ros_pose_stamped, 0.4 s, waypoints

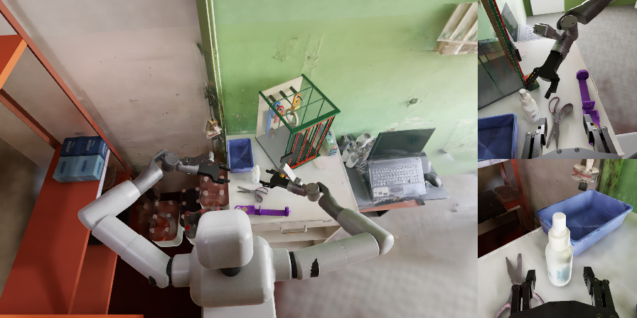R 460 -171 90, 53 78 -33, 83 -56 0, 63. L 399 12 241, -6 -91 -41, -100 7 -1, 50. Camera -133 -25 1241, 52 -1 -85, -5 -100 -1
right_pose: {position: {x: 0.4595, y: -0.1710, z: 0.0902}, orientation: {x: -0.720, y: -0.380, z: -0.514, w: 0.271}}
right_gripper: {position: 0.0633}
left_pose: {position: {x: 0.3988, y: 0.0122, z: 0.2413}, orientation: {x: 0.572, y: -0.614, z: 0.374, w: 0.394}}
left_gripper: {position: 0.0501}

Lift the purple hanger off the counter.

right_pose: {position: {x: 0.3352, y: -0.1361, z: 0.0876}, orientation: {x: -0.746, y: -0.526, z: -0.350, w: 0.213}}
left_pose: {position: {x: 0.3987, y: 0.0122, z: 0.2414}, orientation: {x: 0.573, y: -0.614, z: 0.374, w: 0.394}}
left_gripper: {position: 0.0503}
